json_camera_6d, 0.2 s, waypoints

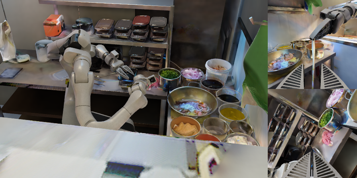R 62 -68 1783, 12 -23 97, 41 90 16, 3. L -27 -88 1898, 67 58 -46, -73 43 -53, 39. Camera 1219, 0 -83 -56
{"right": {"position": [0.062, -0.068, 1.783], "rotation": [0.903, -0.378, -0.204, 0.411, 0.898, 0.156], "gripper": 0.003}, "left": {"position": [-0.027, -0.088, 1.898], "rotation": [0.108, -0.692, -0.713, -0.734, 0.428, -0.527], "gripper": 0.039}}

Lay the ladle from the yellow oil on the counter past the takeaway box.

{"right": {"position": [0.062, -0.068, 1.783], "rotation": [0.903, -0.378, -0.204, 0.412, 0.898, 0.156], "gripper": 0.000}, "left": {"position": [-0.018, -0.070, 1.893], "rotation": [0.067, -0.732, -0.678, -0.740, 0.420, -0.526], "gripper": 0.040}}
